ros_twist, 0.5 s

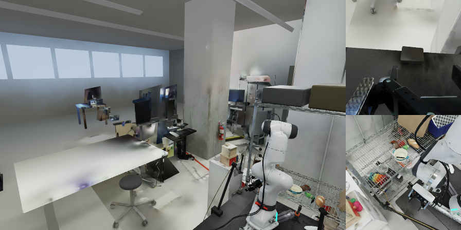R 197 245 76, -13 71 -69, 99 15 -2, 74. Camera -1171 -425 1085, 59 77 -24, 79 -61 0

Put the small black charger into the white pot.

twist: {linear: {x: -0.028, y: 0.082, z: -0.071}, angular: {x: 0.00, y: -0.02, z: -0.10}}
gripper: {position: 0.074}
